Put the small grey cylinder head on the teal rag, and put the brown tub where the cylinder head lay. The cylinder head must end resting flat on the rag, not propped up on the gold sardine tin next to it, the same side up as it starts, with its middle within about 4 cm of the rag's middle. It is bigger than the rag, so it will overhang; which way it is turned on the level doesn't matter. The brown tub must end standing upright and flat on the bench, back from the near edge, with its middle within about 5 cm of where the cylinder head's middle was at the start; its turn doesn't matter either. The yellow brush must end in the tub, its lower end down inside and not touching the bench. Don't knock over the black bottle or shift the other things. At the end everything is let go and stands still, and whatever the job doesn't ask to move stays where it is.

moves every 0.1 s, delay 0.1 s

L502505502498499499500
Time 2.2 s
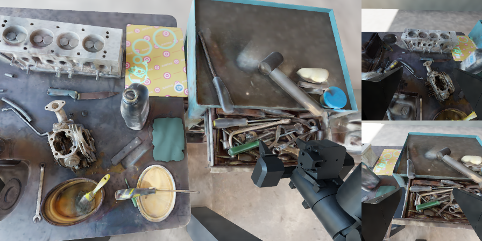C573 R570604268495564577600499507087 L418601264498560580600500503086

L506520506491496496500
L512538511483492492500
L517553512476488491500
L521562510472486493500
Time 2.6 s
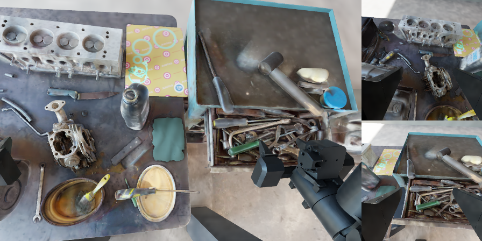C573 R570604268495564577600499507087 L421611267497572569599494511086

L523565505471484497500
L522562499473483501500
L519554495477485504500
L515541494483488505500
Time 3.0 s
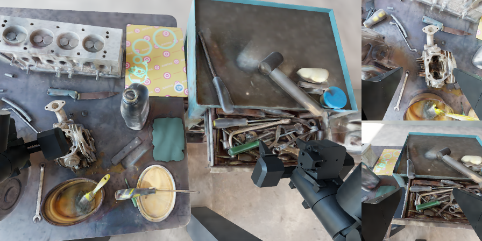C573 R570604268495564577600499507087 L430636268487593535594500534086

L509525496490492504500
L504510499496497502500
hold
hold
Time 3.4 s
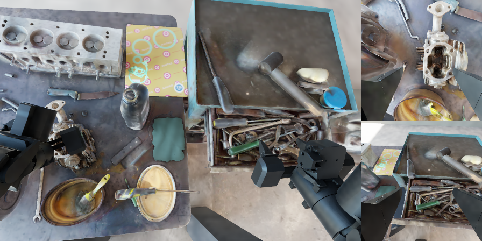C573 R570604268495564577600499507087 L433645267480596522590509542086

hold
hold
L498505501500500500460
L496510502500499499460
L496515503500499500460
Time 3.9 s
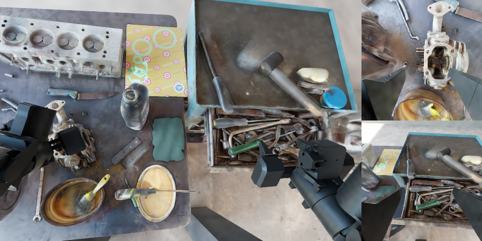C573 R570604268495564577600499507087 L433646267481596522590509542061

L496515503500500500481
L497511502
L498509502
L498510502
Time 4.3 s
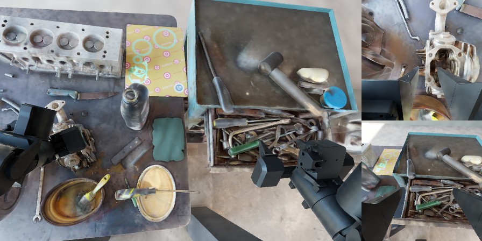C573 R570604268495564577600499507087 L431651268481596522590509543031

L499512502
L499511502
L498510501
L498509501
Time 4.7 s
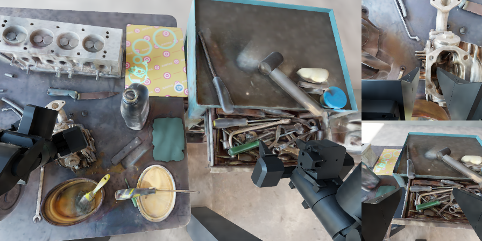C573 R570604268495564577600499507087 L430655269481596522590508543029

L499507501
L500505501
L499505501
L499504500500500500471
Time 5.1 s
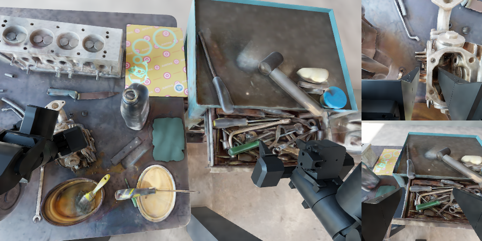C573 R570604268495564577600499507087 L430657270481596522590508543029

L500501499500500500471
L501500499499500500484
L500500499499500500494
L500501500500500500494
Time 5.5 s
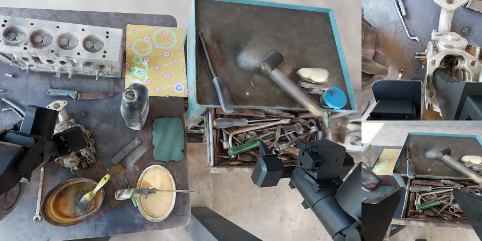C573 R570604268495564577600499507087 L430658270481596522590509543007

L501500500500500500494
L500496499
L500490500
L500487502
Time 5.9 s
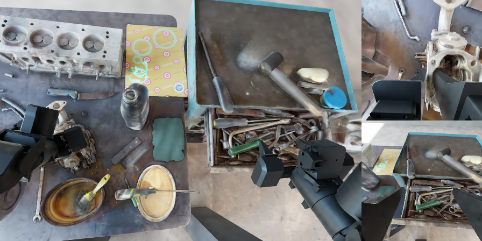C573 R570604268495564577600499507087 L430657269481596521590509542006

L499484506
L499487506
L501491505
L500493504
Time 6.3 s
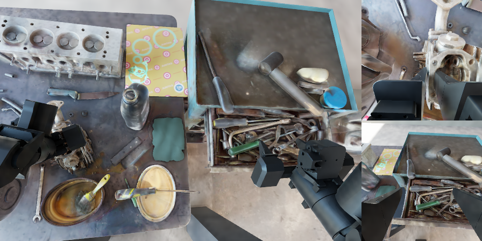C573 R570604268495564577600499507087 L429655270480596518590510543006

L501494504503501499495
L500493503
L501494503
L500495503
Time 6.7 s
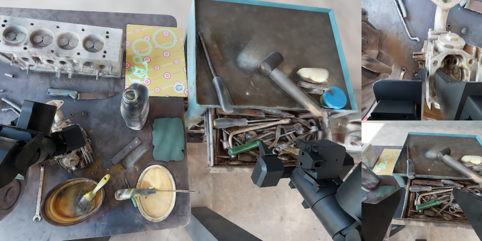C573 R570604268495564577600499507087 L430654270481596519590510541006

L501497502
L500498501
hold
hold
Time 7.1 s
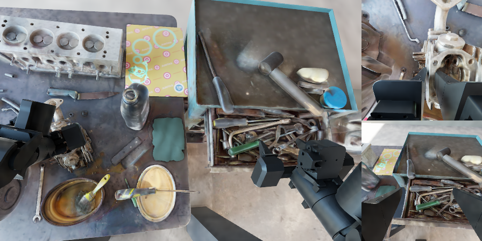C573 R570604268495564577600499507087 L430654270481596520591509542006

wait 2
L499487504500502499495
L500475507501503498495
L500462504502509495494
L502457499502514494494
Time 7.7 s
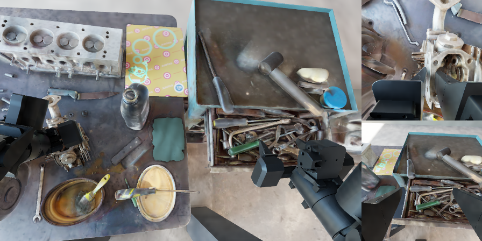C573 R570604268495564577600499507087 L429647272484596522592507539007

L506462491502517493494
L508467486502517493494
L512472482501517493494
L515473480501517493494
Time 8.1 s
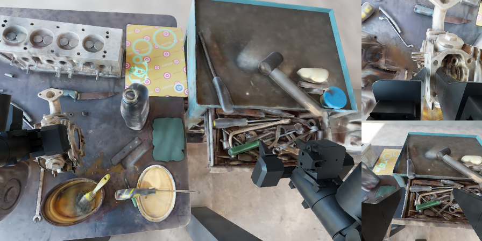C573 R570604268495564577600499507087 L431632269498596526598497518007

L519472478502517493494
L523472476503517492494
L529471474503517492494
L532469472503516493494
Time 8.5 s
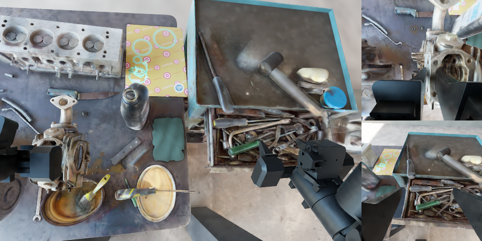C573 R570604268495564577600499507087 L439621260513595528599488495007

L535470473503514494494
L537470475504512494494
L539470477504509494494
L540471479504507495494
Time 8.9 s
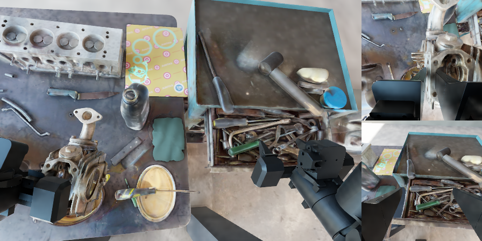C573 R570604268495564577600499507087 L453609250525592529595481476007

L541470482505505495494
L541471483506504496494
L541471485506503497494
L541470487506502497494
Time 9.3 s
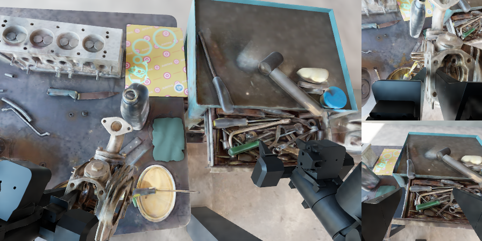C573 R570604268495564577600499507087 L469597243532588534592479468007

L526483493503501498494
L509494498
hold
hold
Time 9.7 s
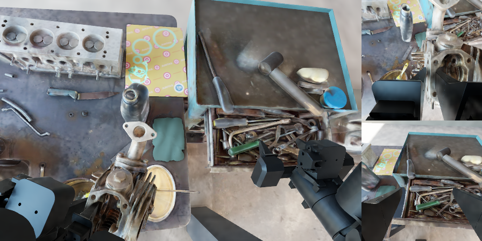C573 R570604268495564577600499507087 L477591240534586537592479466007

L502500500
L502499501
hold
hold
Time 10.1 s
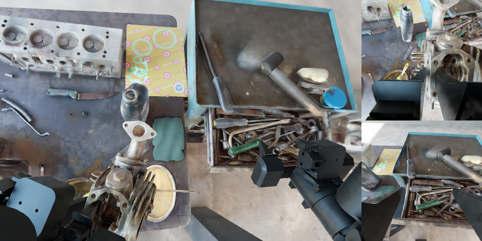C573 R570604268495564577600499507087 L477591240534586537592479466007

hold
hold
L503504504499499500493
L512511514498496500493
L524522528497492501493
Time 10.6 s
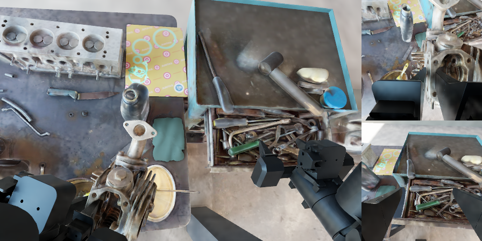C573 R570604268495564577600499507087 L478592241534587537592478467007

L534534540497489502493
L540546546496486502493
L543557547496485503493
L543564545496484503493
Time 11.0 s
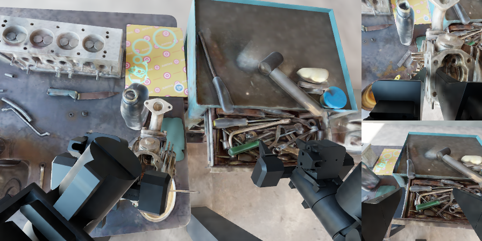C573 R570604268495564577600499507087 L492608257525589537597480483007

L540567540497484502493
L535565533499485502493
L528559526500488502493
L521545518500491501493
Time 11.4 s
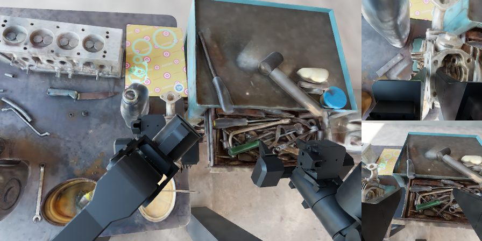C573 R570604268495564577600499507087 L507637271513592537599484504007

L512526510500494500493
L504507505501497500493
L500497502
L500495501
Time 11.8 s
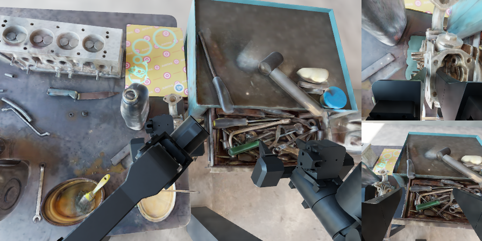C573 R570604268495564577600499507087 L511648275510592537598485511007

L500496501
L500496501
L499496500
L499497500
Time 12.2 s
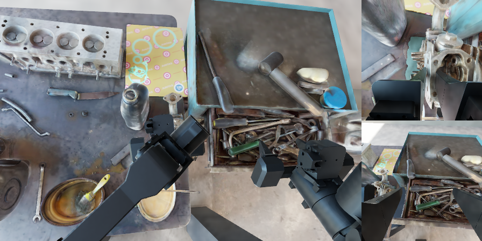C573 R570604268495564577600499507087 L511647275510592537598485511007

hold
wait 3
L500504500499499500493
L499507500498498500493
L498508500498497499493
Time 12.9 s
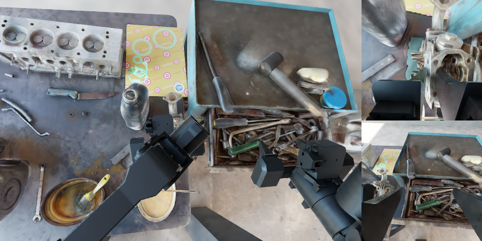C573 R570604268495564577600499507087 L511647275510592537598485512007

L499508500498497499493
L498507500498498499493
L499505500499498499493
L499505500499498499493
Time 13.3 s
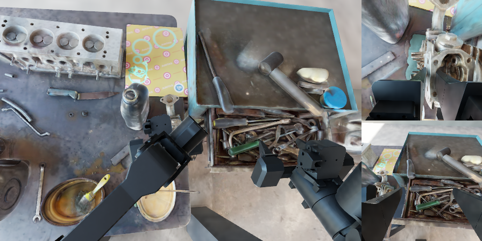C573 R570604268495564577600499507087 L510650275509593535598485516007

L499504500498498499493
L499504501
L499504500499498500493
L499506500
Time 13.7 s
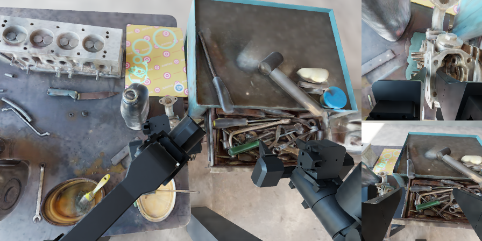C573 R570604268495564577600499507087 L510652274509594534597484518007

L499506500498498500493
L499505501
L499504500498498499493
L499505500
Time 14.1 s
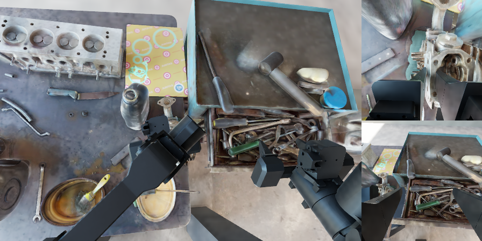C573 R570604268495564577600499507087 L510654274508594533597484521007

L499506500499498499493
L500504499
hold
hold
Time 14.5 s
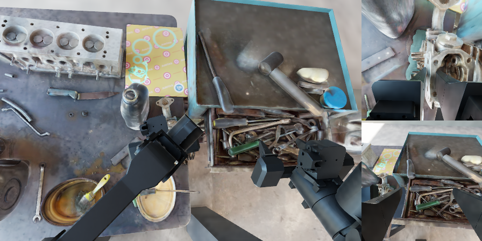C573 R570604268495564577600499507087 L509655274509594532596483523007

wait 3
L499506500
L500510500
L499508500499500500523
L500506499499500501523
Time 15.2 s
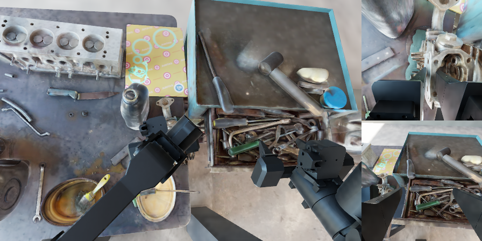C573 R570604268495564577600499507087 L510655275510594533596482523008

L499506500499500501520
L498509498
L497510498498500502500
L498510497498500502500
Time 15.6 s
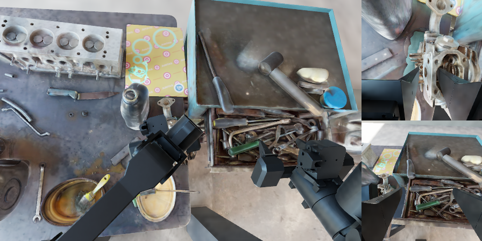C573 R570604268495564577600499507087 L510654275511593534595480523030

L498506499
L499504499
L498495497
L498487494
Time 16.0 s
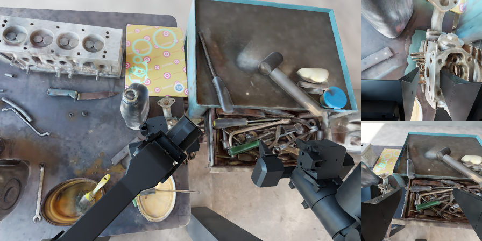C573 R570604268495564577600499507087 L510656275510594533596482523030

L497475491
L496469489
L487470483500500500505
L478474477500500500505
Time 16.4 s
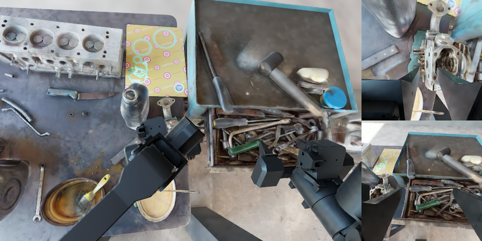C573 R570604268495564577600499507087 L508646271510594533596482523030

L473475475
L473475475
L474475475501501500500
L473476475
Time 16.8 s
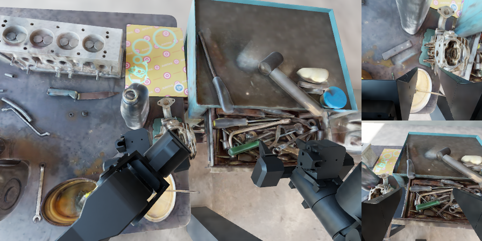C573 R570604268495564577600499507087 L498635261510594533596481523034

L484485485
L495495495
L500501500
hold
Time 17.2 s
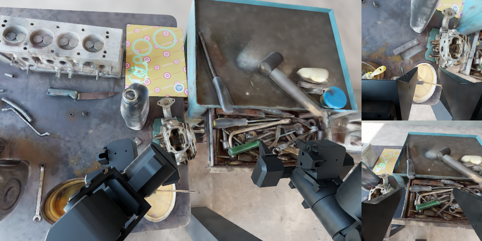C573 R570604268495564577600499507087 L493630256511594533596481522034

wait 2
L499501499500501500500
L496501496500504502500
L492503492500509505500
L488506487500513507500
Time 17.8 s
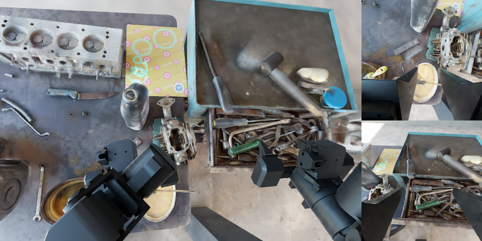C573 R570604268495564577600499507087 L492631255510594533597483519034

L484509483500518509500
L481510479499521511500
L478512476499523512500
L475514474498525513500
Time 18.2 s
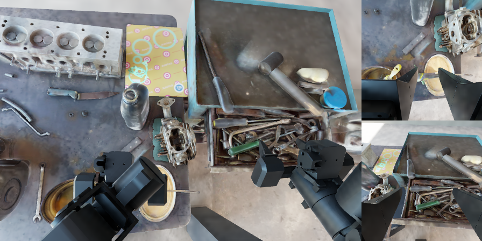C573 R570604268495564577600499507087 L485634248506595530600496494034

L473516473497527514500
L472517472497528514500
L471518471497528513500
L471519472496528512500
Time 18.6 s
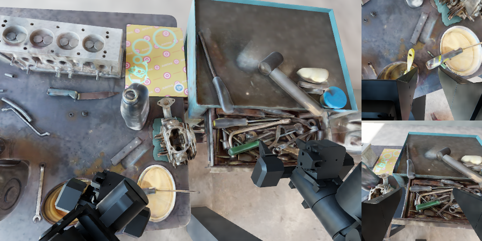C573 R570604268495564577600499507087 L475640237498597525590513458034

L471519473496527511500
L473517474496525510500
L476516476496523509500
L478515480496520508500
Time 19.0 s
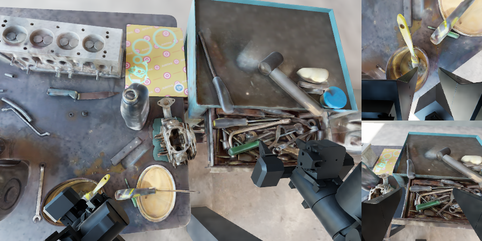C573 R570604268495564577600499507087 L464647226492598521566521428034

L482513484497516507500
L487509488498512505500
L492505493499507503500
L497502497
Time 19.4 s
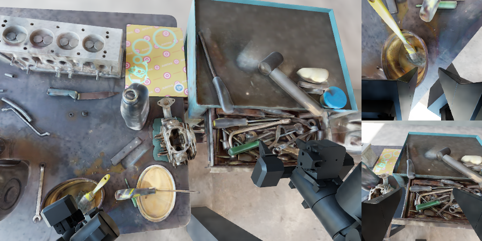C573 R570604268495564577600499507087 L457651220488597519548522415034

hold
hold
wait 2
L497506500499501500500
L495511501500502500500
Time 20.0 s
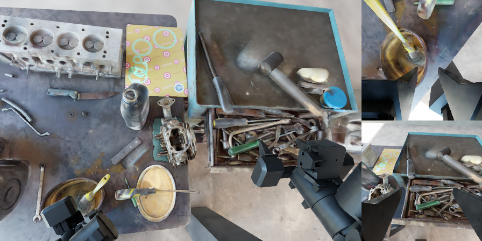C573 R570604268495564577600499507087 L457652219488597519546522414034

L494514501
L494514501500503500500
L496508501
L498509501
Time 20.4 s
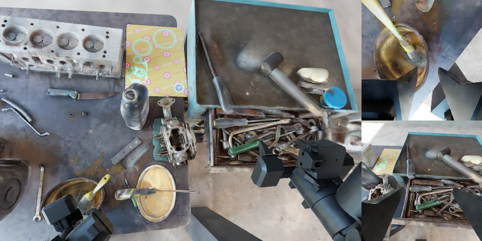C573 R570604268495564577600499507087 L454656220488597519544522413034

L500512502
L499515503
L498515503
L499513502
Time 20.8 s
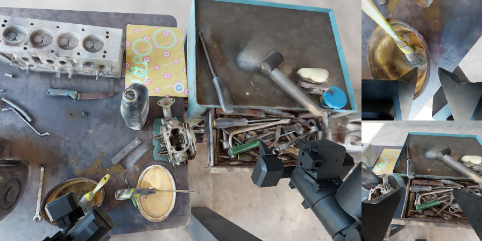C573 R570604268495564577600499507087 L454661221489597519544522413034

L500509501
L499506501
L500503501500500500466
L500501500500500500466
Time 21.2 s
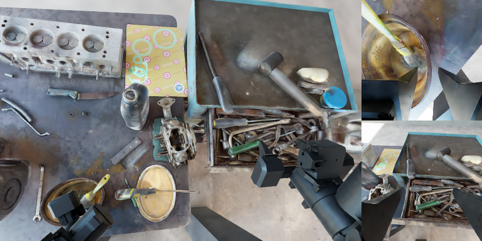C573 R570604268495564577600499507087 L453664221489597519544522413027

L500501499500500500480
hold
hold
hold
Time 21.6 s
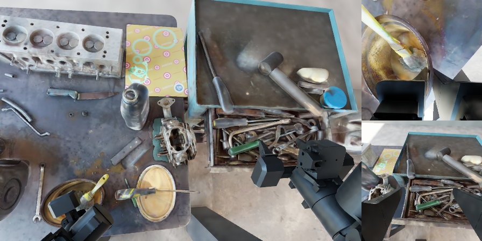C573 R570604268495564577600499507087 L453665221489597519544522413003

L500495500
L500490500
L501481501
L500475500
L501471501
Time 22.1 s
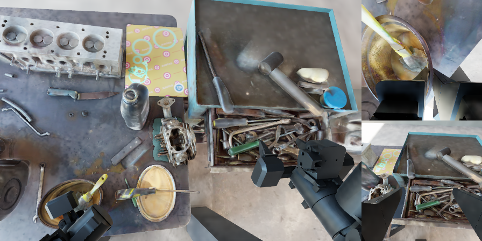C573 R570604268495564577600499507087 L453660221488598519543522413003

L501471501
L501472501
L500472501
L500483500
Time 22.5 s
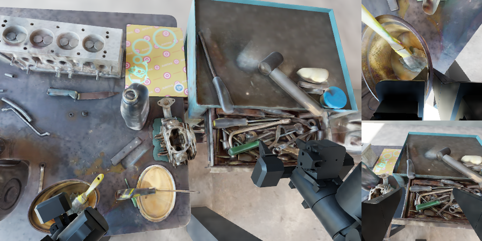C573 R570604268495564577600499507087 L453649221488598519543522413003

L501493500
hold
hold
L502500506
L505502522
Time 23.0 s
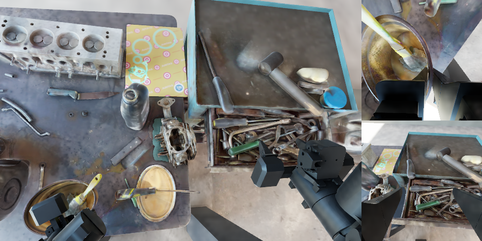C573 R570604268495564577600499507087 L454646222488598519544522413003

L507506544
L506512563500500499498
L499519574
L491524578
